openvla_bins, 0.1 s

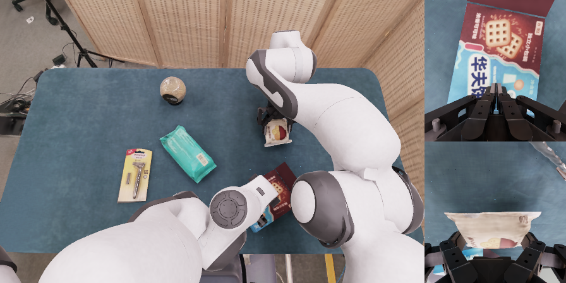R 229 -37 863, 6 84 53, 100 -6 -2, 75. L 125 201 745, 29 24 93, 61 70 -37, 1. Camera 837, 0 -36 -93

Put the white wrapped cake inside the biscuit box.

131 128 121 129 130 134 225 128 128 128 128 128 128 0
